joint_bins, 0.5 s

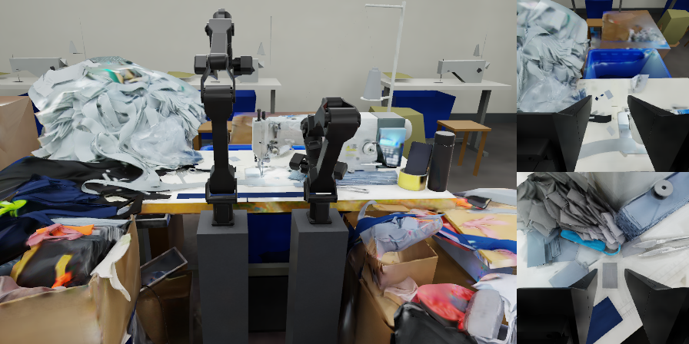R joints 0 56 24 -33 16 31, 212 -185 35, 41 -27 -87, -56 -83 -1, 36. L joints 0 78 101 -63 0 0, 352 139 362, 77 0 -64, -1 -100 0, 48. Camera -944 91 525, 93 -5 -37, -5 -100 1

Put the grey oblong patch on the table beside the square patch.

127 133 113 148 127 127 105 128 128 128 128 128 128 141
